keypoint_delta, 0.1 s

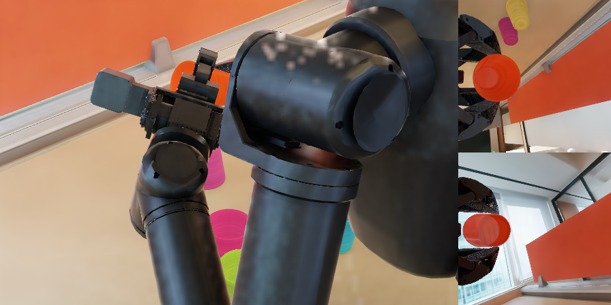R -30 608 1052, -95 -29 12, -32 91 -28, 60. L -49 595 1032, 1 31 95, 32 -90 29, 73. Camera 878, 0 57 82, 100 0 0

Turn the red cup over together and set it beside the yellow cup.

R503494501482545485511473511 L498506498490525489521453518
